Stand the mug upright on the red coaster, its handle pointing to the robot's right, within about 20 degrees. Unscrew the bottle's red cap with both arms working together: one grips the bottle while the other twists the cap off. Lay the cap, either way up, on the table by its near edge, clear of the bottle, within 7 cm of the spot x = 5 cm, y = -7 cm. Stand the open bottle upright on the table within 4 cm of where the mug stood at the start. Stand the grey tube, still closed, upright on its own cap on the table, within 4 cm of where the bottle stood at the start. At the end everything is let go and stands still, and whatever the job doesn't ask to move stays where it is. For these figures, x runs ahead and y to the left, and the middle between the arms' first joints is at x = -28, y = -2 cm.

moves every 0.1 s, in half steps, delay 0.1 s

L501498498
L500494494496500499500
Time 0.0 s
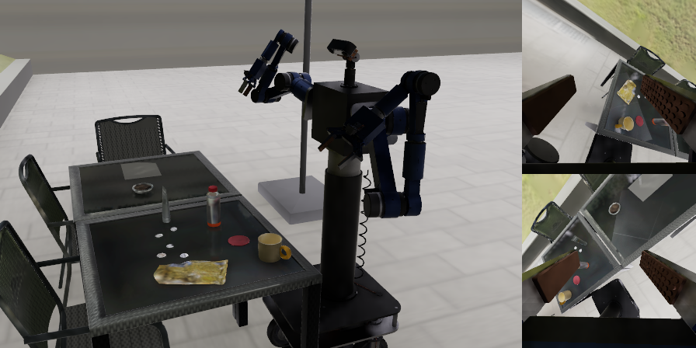C520 R480608820445582483522534592076 L552607570427563474441461570076

L499490487493500495500
L498484482489498494500
L499480478486498493500
L494474475485500490500
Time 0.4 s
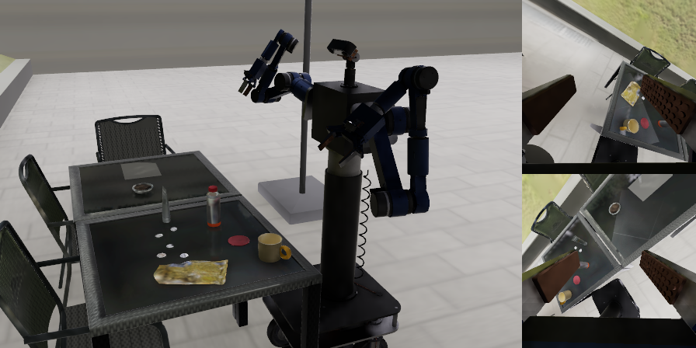C520 R480608820446582483522534592076 L551604567429563469439467572076

L490470475483502487500
L485468477480504484500
L475464482478504483500
L463466491477506483500
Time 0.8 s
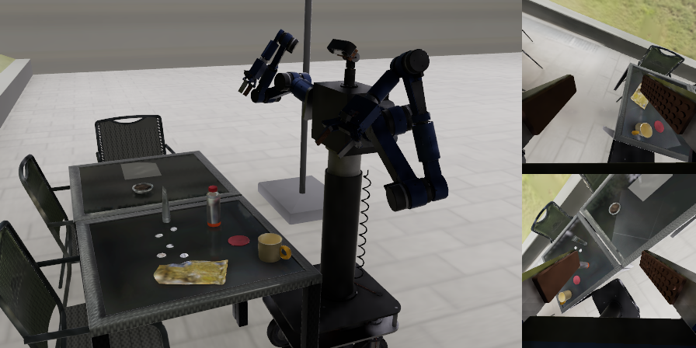C520 R480608820446582483522534592076 L548597561434565461438483577076

L451474501478510479500
L438482511479514477500
L428492522479516475500
L418508536482518474500
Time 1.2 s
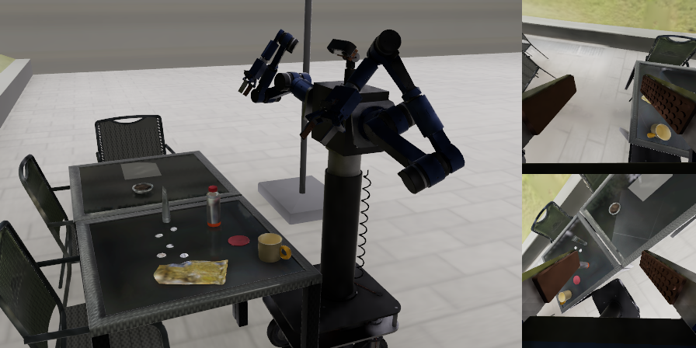C520 R480608820446582483522534592076 L536591562441567455444505583076

L409528550483522470500
L405550561486524469500
L406574576490524469500
L412598589495524468500
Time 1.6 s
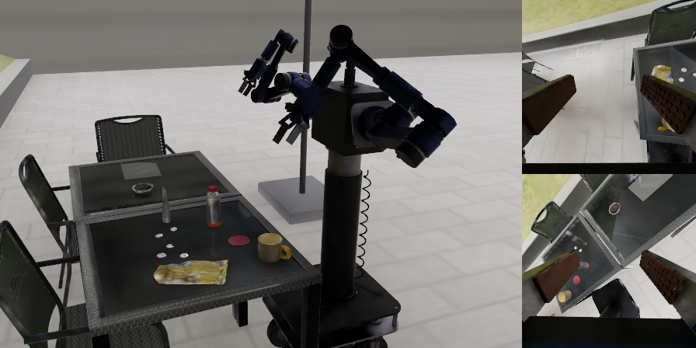C520 R480608820446582483522534592076 L516597573448573457462525589076

L419620598499526468500
L433638607502528467500
L451652616504526467500
L469664625508524467500
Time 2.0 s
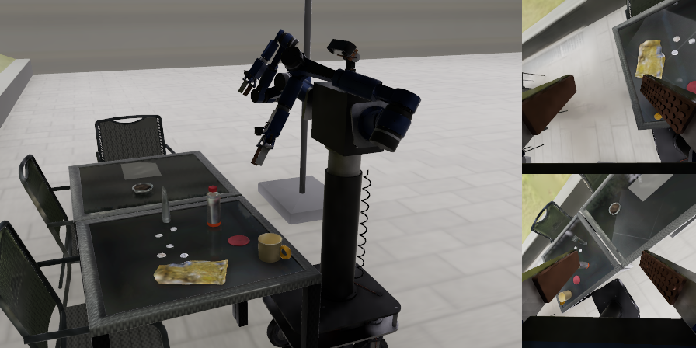C520 R480608820446582483522534592076 L498623595458584466487532594076

L491668629510524467500
L510666629514522469500
L529662630516520469500
L543652625515516471500
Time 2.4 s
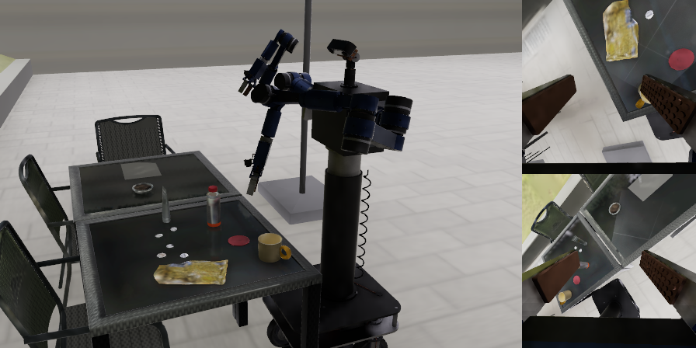C520 R480608820446582483522534592076 L496658622474594480510524597076

L554636620516514474500
L559618611515512476500
L561600599512510479500
L558582585513508483500
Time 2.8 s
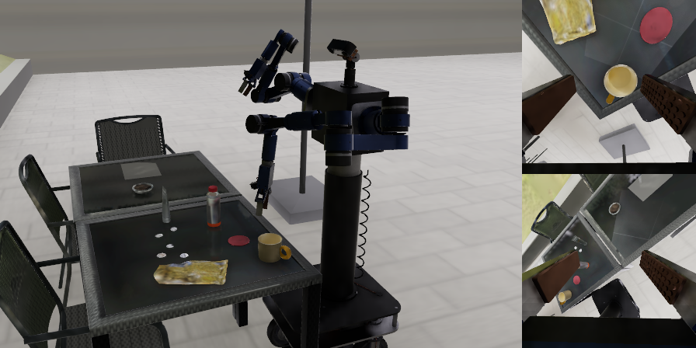C520 R480608820446582483522534592076 L506686647490599492524510597076

L552562568511506487500
L540542549506502489500
L526524529505502493500
L510508512
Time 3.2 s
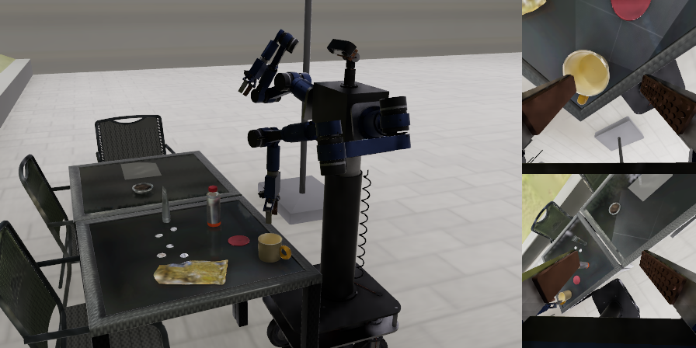C520 R480608820446582483522534592076 L515698660499600499528501596076

L503502503
L504500501
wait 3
L503512499500498500473
L502524494500498500473
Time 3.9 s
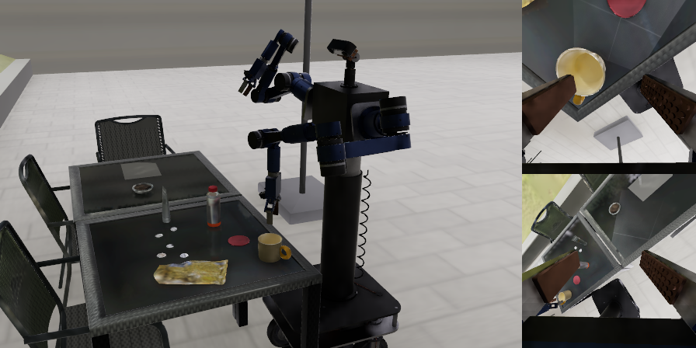C520 R480608820446582483522534592076 L515699660499600500528500596072

L503526492501500498482
L503526492
L503528492
L503528492
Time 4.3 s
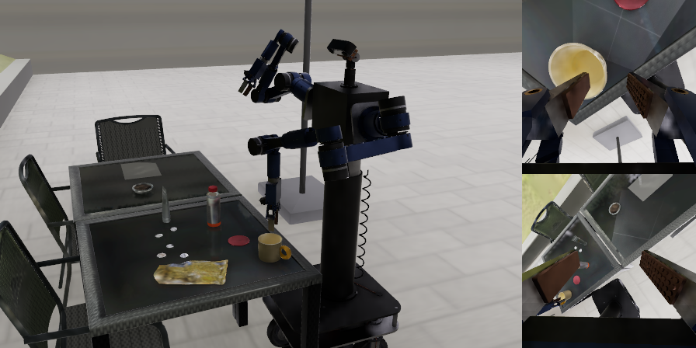C520 R480608820446582483522534592076 L516704659500600500527500596048

L503526492
L501526496500500500486
L502528501500500500486
L502528501498500499491
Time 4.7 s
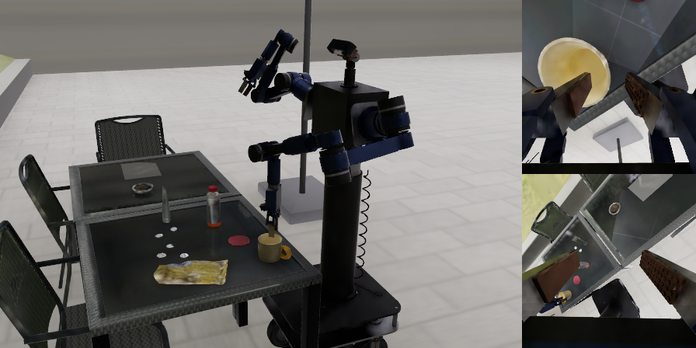C520 R480608820446582483522534592076 L516710658500600500527500596039

L502524501
L502520501
L502518501
L502510501500500500467
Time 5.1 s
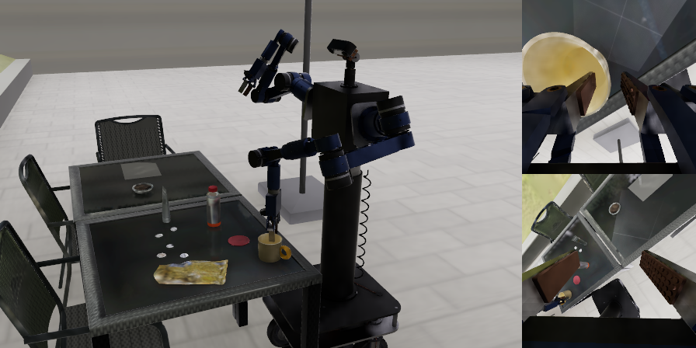C520 R480608820446582483522534592076 L516715658500600499527501596033

L502502501500500500467
L500500500500500500480
L500500500500500500494
L502500501500500500494
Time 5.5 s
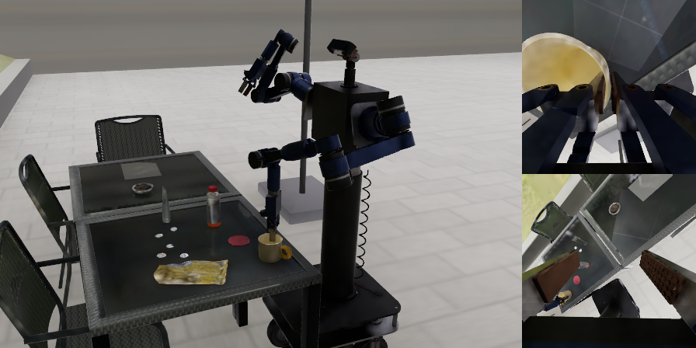C520 R480608820446582483522534592076 L516716658500600499528501596007

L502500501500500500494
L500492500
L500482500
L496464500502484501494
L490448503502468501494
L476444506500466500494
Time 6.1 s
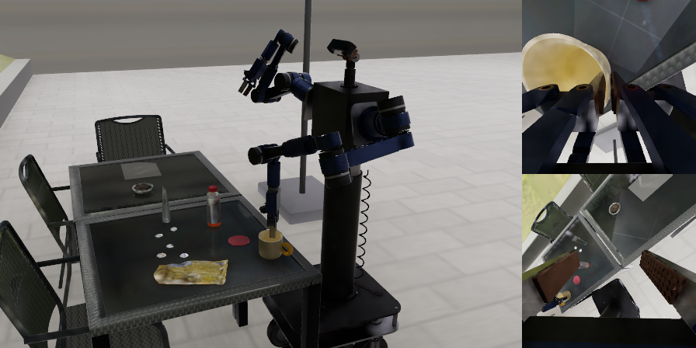C520 R480608820446582483522534592076 L515711658500600500519500598006

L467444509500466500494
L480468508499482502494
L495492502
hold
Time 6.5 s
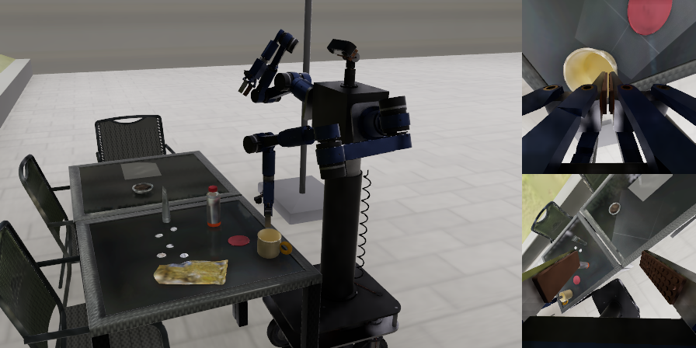C520 R480608820446582483522534592076 L511702659499600500500500600001

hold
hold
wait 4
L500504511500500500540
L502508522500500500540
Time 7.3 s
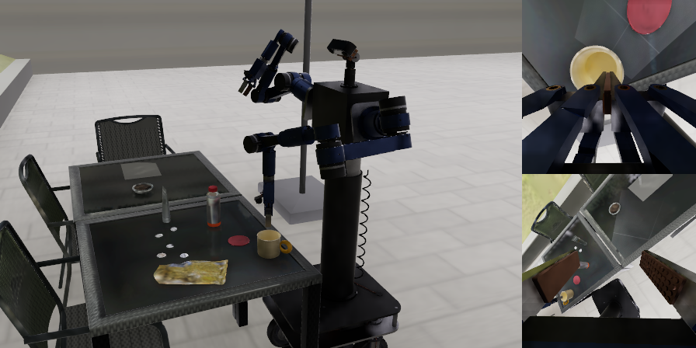C520 R480608820446582483522534592076 L511702660499600500500500600004

L505510527500500500533
L503508520500500500514
L502514511
L502524507
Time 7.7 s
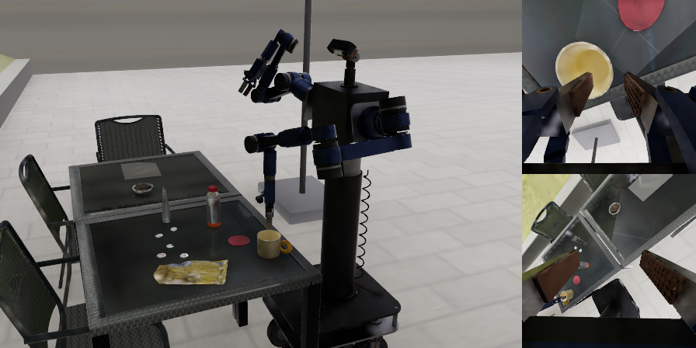C520 R480608820446582483522534592076 L512704664500600500500500600040

L502528507
L502520505
L501520503501500498493
L500524500501500498493
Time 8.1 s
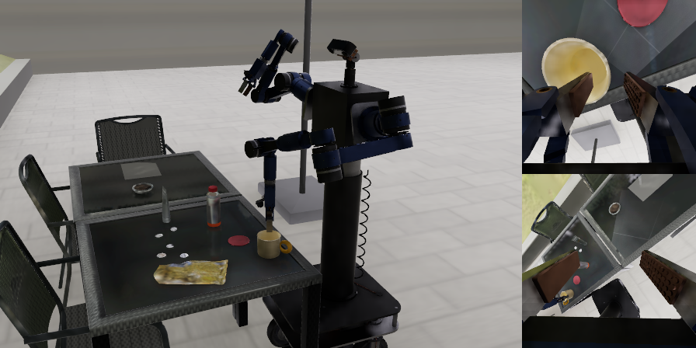C520 R480608820446582483522534592076 L512709665500600500500500600040

L502528501500500500495
L502524501
L502520501
L500518500
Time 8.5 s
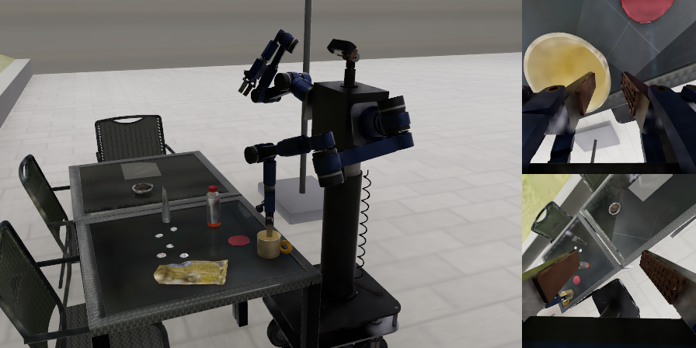C520 R480608820446582483522534592076 L512714665500600500500500600034

L500510500500500500466
L500502500500500500466
L500500500500500500480
L500502500500498500494
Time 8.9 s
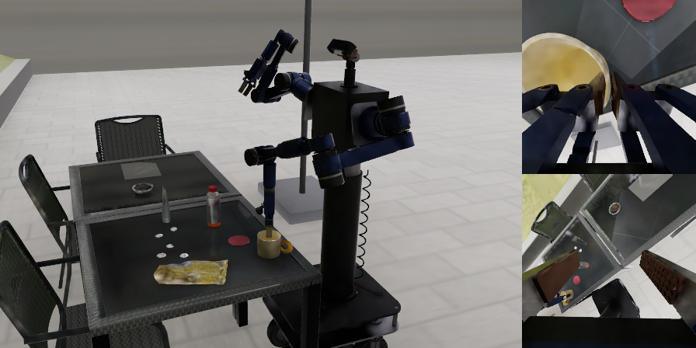C520 R480608820446582483522534592076 L512716665500600500501500600007

L500500500500500500494
L500500500500500500494
L500492500
L502482501
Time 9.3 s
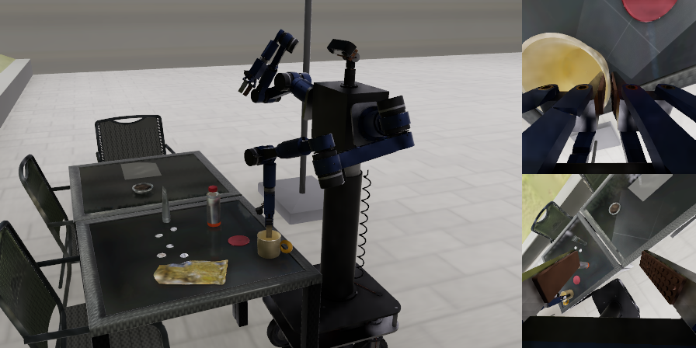C520 R480608820446582483522534592076 L512716665500600500500500600007

L496464500500484500494
L489450500500468500494
L475444504500466500495
L466444506500466500495
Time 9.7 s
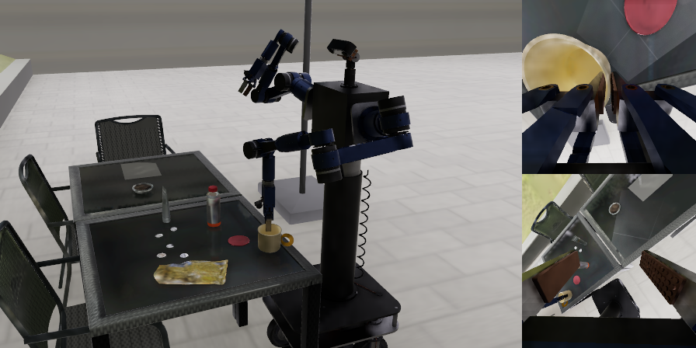C520 R480608820446582483522534592076 L511707666500600500484500599006

L477468504499482502495
L494492500
hold
hold
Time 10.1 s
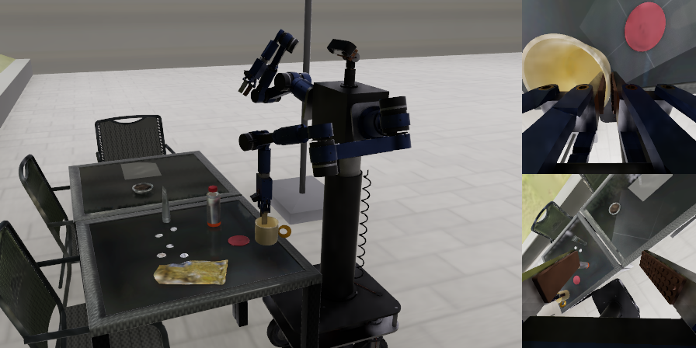C520 R480608820446582483522534592076 L507702666499600500472500596006

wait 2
L497500501500498500495
L496502500500492500495
L491502501501484498495
L484504503501476498495
L482504504500470500495
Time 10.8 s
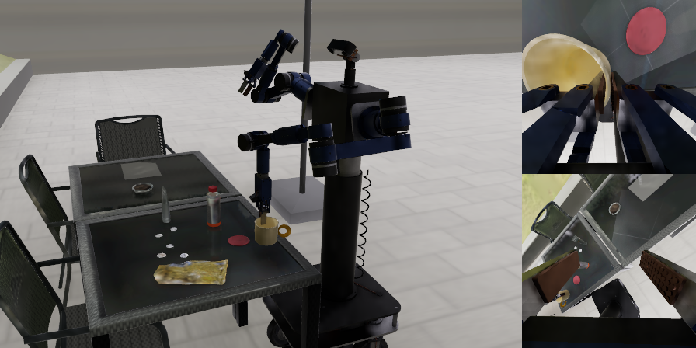C520 R480608820446582483522534592076 L505702666500600500464500593006

L479504505500464500495
L475506506501460498495
L470506506501454498495
L467508507499450497495
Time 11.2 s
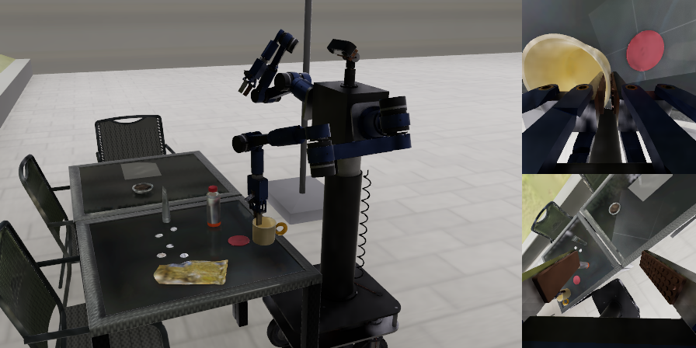C520 R480608820446582483522534592076 L500703667501600500438500579006

L467508507499448497495
L469506508500444500495
L467506507501442498495
L467508507501442498495
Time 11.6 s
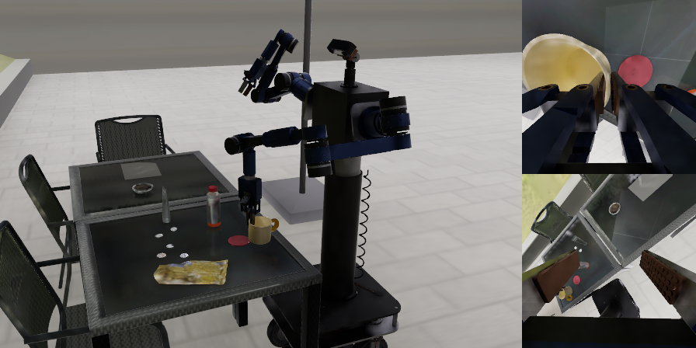C520 R480608820446582483522534592076 L493705668502600501411501545006

L467508507499440497495
L469508508499440497495
L469506508501442498495
L472506507501442498495
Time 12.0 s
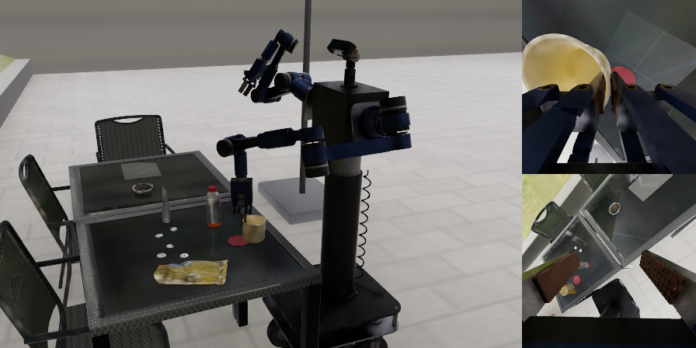C520 R480608820446582483522534592076 L486706669503600502400503500006

L473506505499442497495
L475506506499446497495
L476504506501450498495
L481504506501454498495
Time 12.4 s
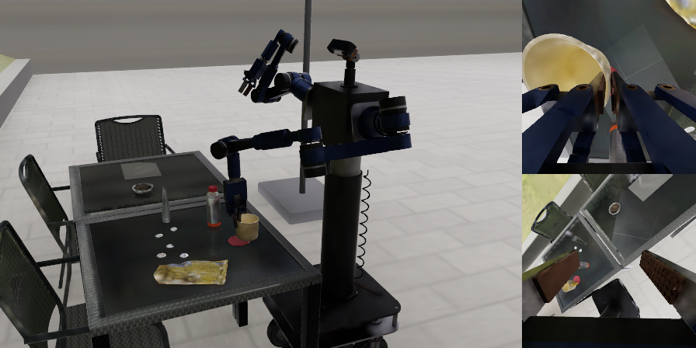C520 R480608820446582483522534592076 L481707670503600503410504457006

L482504504501458498495
L485504505501464498495
L488502504498470499495
L490502503498476499495
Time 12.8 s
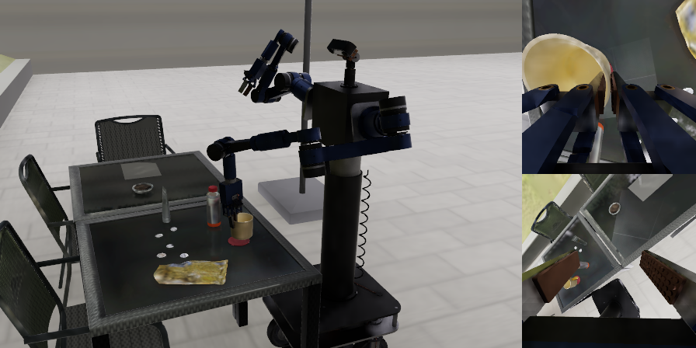C520 R480608820446582483522534592076 L477708671504600504427505431006

L493502502501482498495
L495500502500490500495
hold
hold
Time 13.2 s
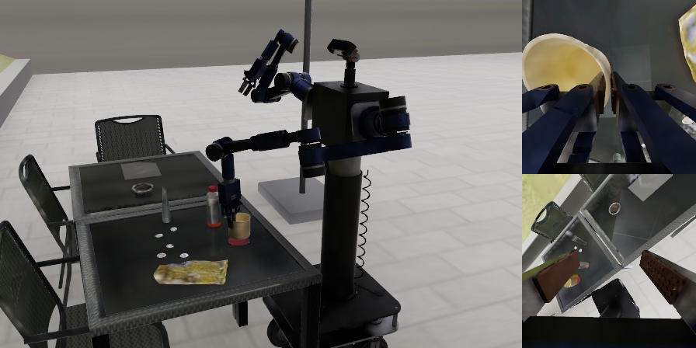C520 R480608820446582483522534592076 L476708671504600504436505424006

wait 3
L500512500
L500524500
L500520500
L500516500
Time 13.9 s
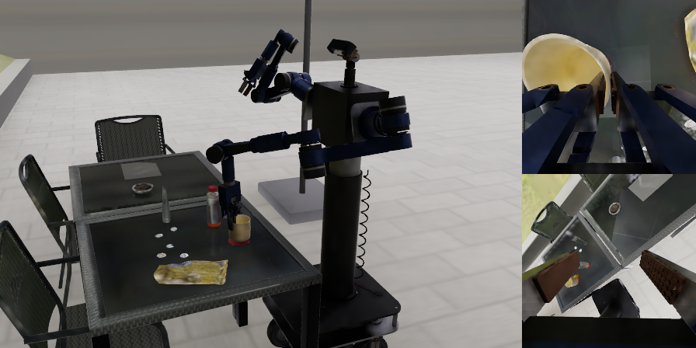C520 R480608820446582483522534592076 L476711672504600504436505423006

L501516498
L502514501
L500510500
L500504500501500498521
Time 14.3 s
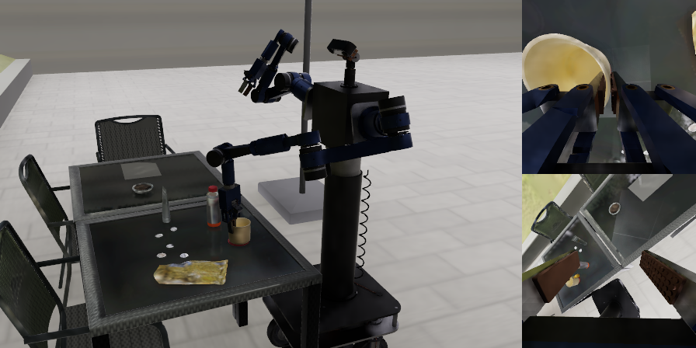C520 R480608820446582483522534592076 L476714671504600504436505423006

L500502500500500500521
L500500500500500500517
hold
hold
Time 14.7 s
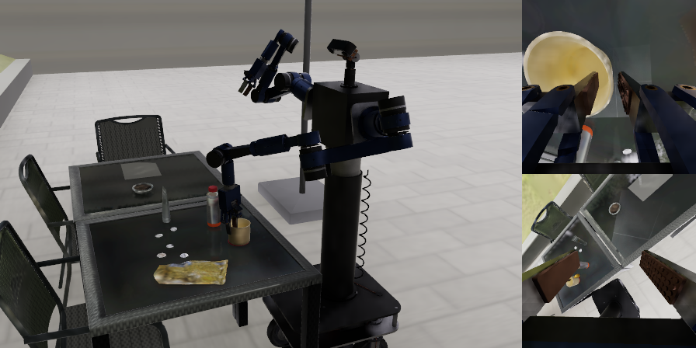C520 R480608820446582483522534592076 L476715672504600504436506423025

hold
hold
L500480500500500500516
L500460500500500500516
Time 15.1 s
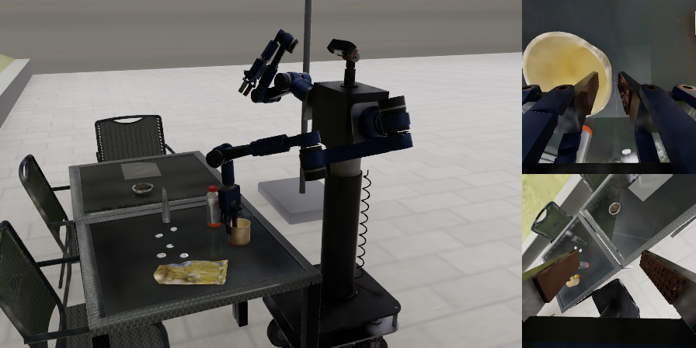C520 R480608820446582483522534592076 L476714672504600504436506423028

L498448499500500500525
L498440499500500500517
L519442477501498515529
L526464476502498518521
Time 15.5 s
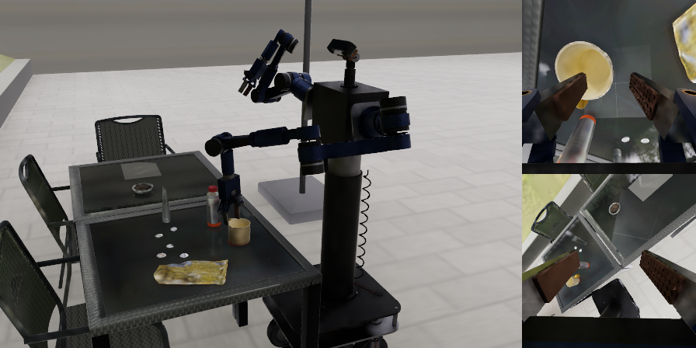C520 R480608820446582483522534592076 L477703672502600505436505423058

L541458458502500522513
L559444445503500533500
L563436434504500536500
L561436433504498536500
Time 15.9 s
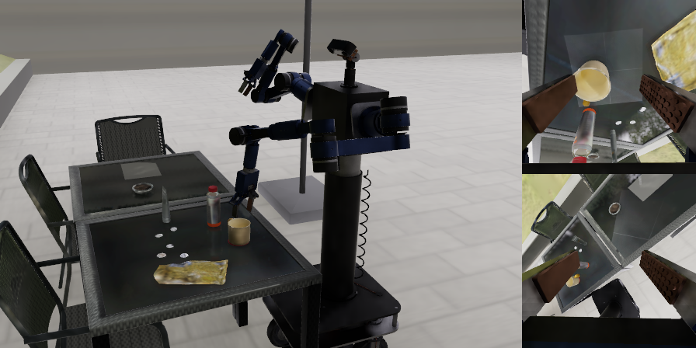C520 R480608820446582483522534592076 L488692663481598507437493423074

L563436438504498536500
L535464464501498520500
L511492487
hold
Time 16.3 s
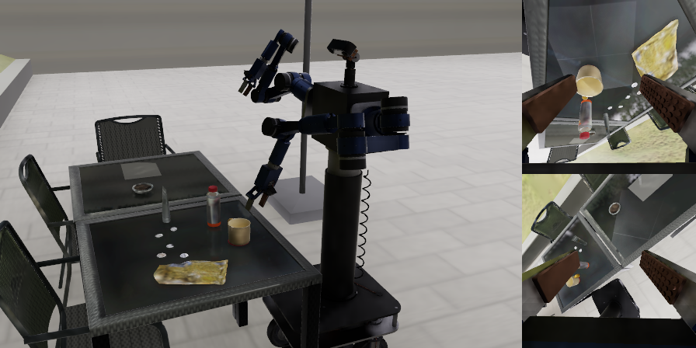C520 R480608820446582483522534592076 L498683653463592508441483421074

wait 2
L502502507503502499500
L507506526505506498500
L515510550510512495500
L524512575517518494500
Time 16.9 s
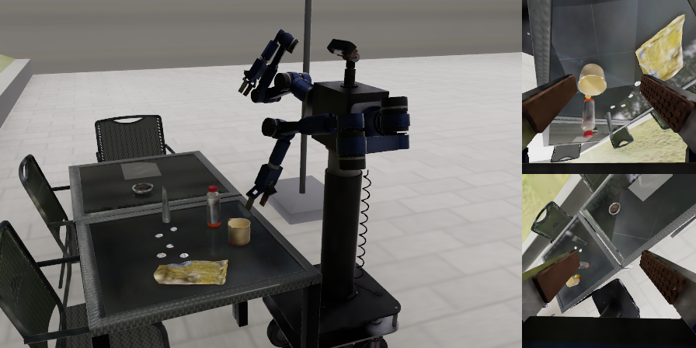C520 R480608820446582483522534592076 L499683657464592512437486423074

L530510597522520493500
L536506616528522493500
L538498629533524493500
L538488640536524494500
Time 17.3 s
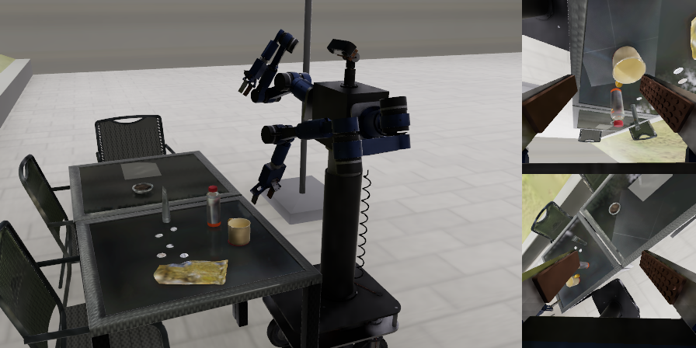C520 R480608820446582483522534592076 L505685681472589535425503434074

L535476647541522498500
L529462647544518501500
L518448641545512504500
L502436633547506507500
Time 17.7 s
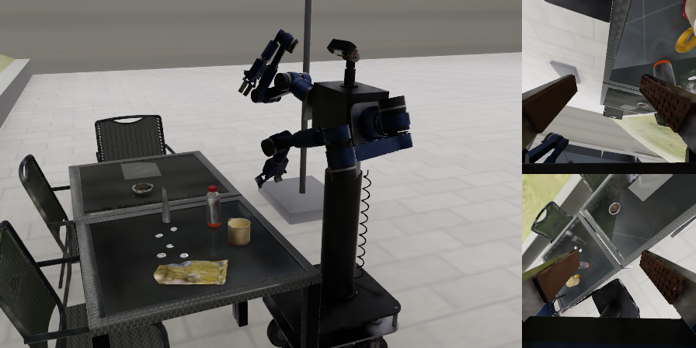C520 R480608820446582483522534592076 L511677713480572566415521451074

L484432618545498510500
L465432600543490511500
L447438579538484512500
L431452555532476512500
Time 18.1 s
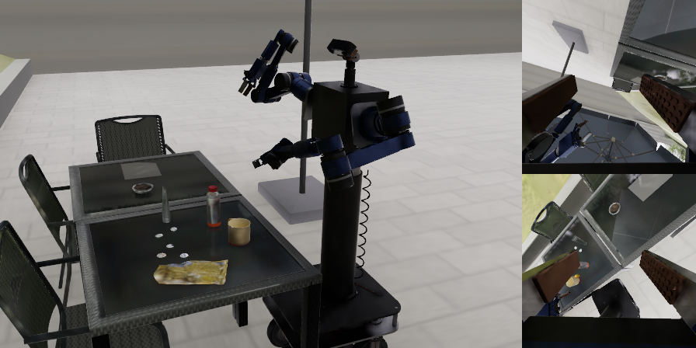C520 R480608820446582483522534592076 L505662737471543585414528457074

L420468532526470512500
L415488511515464510500
L414512492508460507500
L421536473502460501500
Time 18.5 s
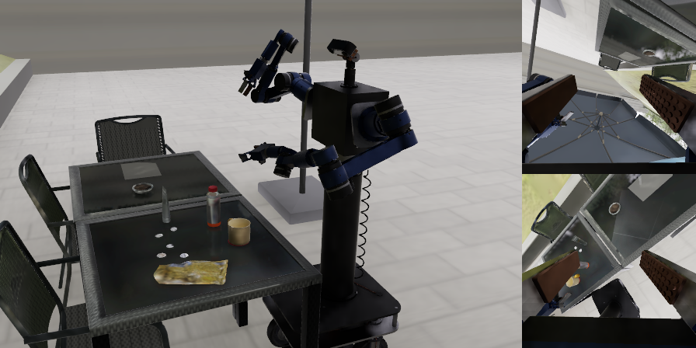C520 R480608820446582483522534592076 L486655743446525581424528441074

L430556459492460499500
L444572449486462497500
L461584445481466493500
L475590440478468490500
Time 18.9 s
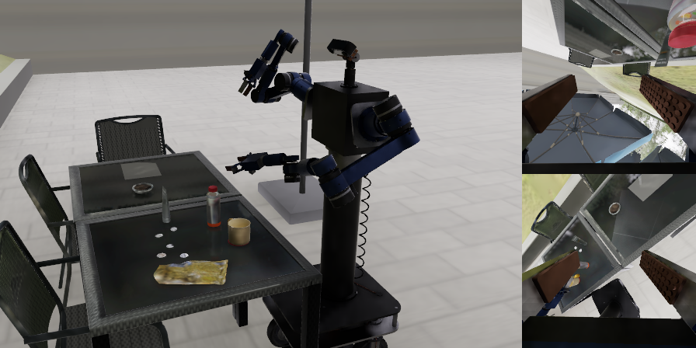C520 R480608820446582483522534592076 L471668732425530559446522419074

L490590441477472487500
L503588446475476487500
L514580452477482487500
L519568460481486487500
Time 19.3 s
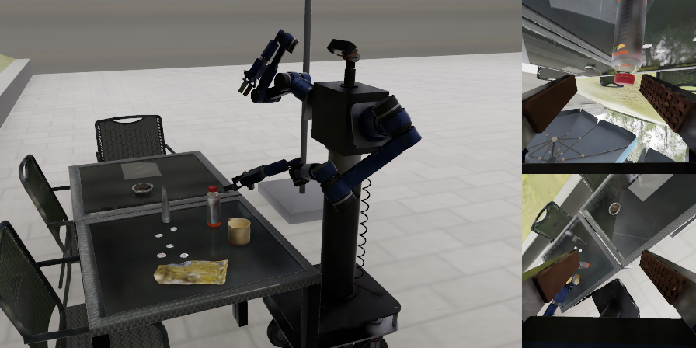C520 R480608820446582483522534592076 L469687719418546535465509407074

L519554466483490489500
L515538476488494491500
L509522488493496495500
L504508495
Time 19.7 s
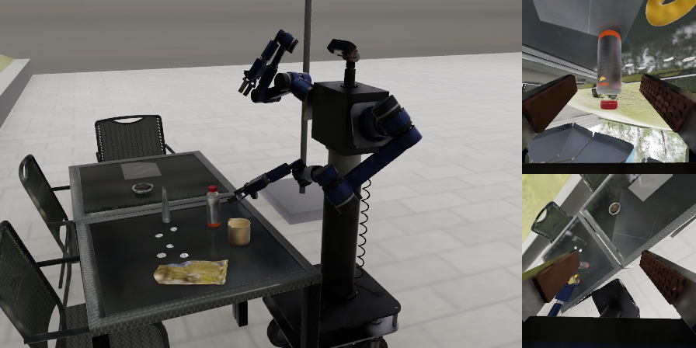C520 R480608820446582483522534592076 L472697712420555523472500404074

hold
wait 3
R500498500
R498492499499504497500
R494484500498508495500
